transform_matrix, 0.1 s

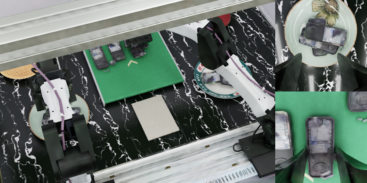R 518 -28 45, 54 -3 -84, -1 -100 4, 46. L 291 308 127, 55 1 -83, 1 -100 0, 64. Camera -522 323 1198, 57 -20 -80, -33 -94 0
right matrix: 0.840 -0.006 0.543 0.518 0.014 -0.999 -0.033 -0.028 0.542 0.035 -0.839 0.045; gripper: 0.046
left matrix: 0.833 0.005 0.553 0.291 0.003 -1.000 0.005 0.308 0.553 -0.003 -0.833 0.127; gripper: 0.064

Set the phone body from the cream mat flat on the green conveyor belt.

right matrix: 0.822 0.011 0.569 0.528 0.016 -1.000 -0.004 -0.027 0.569 0.013 -0.823 0.048; gripper: 0.002
left matrix: 0.833 0.007 0.553 0.292 0.004 -1.000 0.007 0.308 0.553 -0.003 -0.833 0.127
